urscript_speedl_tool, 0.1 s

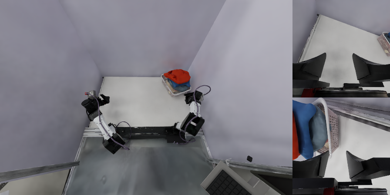R 452 817 509, 25 68 69, 28 63 -72, 56. L -372 726 430, 2 26 96, 94 -32 7, 88. Camera 957, 2 85 52, 100 -3 0

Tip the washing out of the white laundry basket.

speedl(in_tool([-0.016, -0.016, 0.019, -0.10, -0.06, -0.06]), a=5) # right
rq_move(93) # right
speedl(in_tool([0.000, 0.000, 0.000, 0.00, 0.00, 0.00]), a=5) # left
rq_move(0) # left
